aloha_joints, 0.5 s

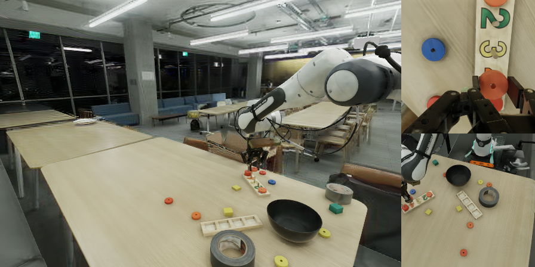R joints -11 36 -14 -91 7 127 10, 642 -269 76, -3 -3 -100, 59 80 -4, 36. Camera 189 554 508, 69 -68 -26, -71 -71 -1
[-0.184, 0.626, -0.246, -1.590, 0.128, 2.209, 0.172, 0.43]

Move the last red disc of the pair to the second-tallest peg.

[-0.212, 0.648, -0.222, -1.568, 0.159, 2.225, 0.128, 0.24]
